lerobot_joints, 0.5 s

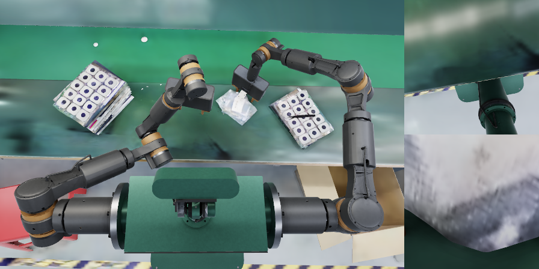R joints -1 82 139 57 -65 55 -102, 520 -207 13, 0 1 -100, 60 80 1, 71. L joints -137 -138 134 -87 -15 148 -61, 357 19 228, 0 -1 -100, -22 -97 1, 72. Camera -45 -5 1122, 33 -1 -94, 0 -100 1
{"right_j1.pos": -0.6, "right_j2.pos": 81.7, "right_j3.pos": 138.5, "right_j4.pos": 57.3, "right_j5.pos": -64.7, "right_j6.pos": 55.3, "right_j7.pos": -101.8, "right_grip.pos": 98, "left_j1.pos": -136.7, "left_j2.pos": -138.2, "left_j3.pos": 133.8, "left_j4.pos": -86.7, "left_j5.pos": -15.1, "left_j6.pos": 147.9, "left_j7.pos": -60.8, "left_grip.pos": 100}

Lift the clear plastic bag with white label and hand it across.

{"right_j1.pos": 1.3, "right_j2.pos": 82.4, "right_j3.pos": 137.0, "right_j4.pos": 63.0, "right_j5.pos": -65.7, "right_j6.pos": 52.9, "right_j7.pos": -97.7, "right_grip.pos": 96, "left_j1.pos": -136.7, "left_j2.pos": -138.2, "left_j3.pos": 133.8, "left_j4.pos": -86.7, "left_j5.pos": -15.1, "left_j6.pos": 147.9, "left_j7.pos": -60.8, "left_grip.pos": 100}
